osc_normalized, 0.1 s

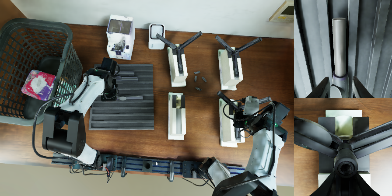R 242 -380 118, 42 -2 -91, -4 -100 0, 19. L 315 205 67, 7 -1 -100, 99 9 6, 24. Camera 51 20 897, 30 2 -95, 7 -100 1

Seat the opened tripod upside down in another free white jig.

[-0.002, 0.002, -0.002, 0.000, 0.000, 0.000, 1.00, 0.000, 0.000, 0.000, 0.000, 0.000, 0.000, 0.52]
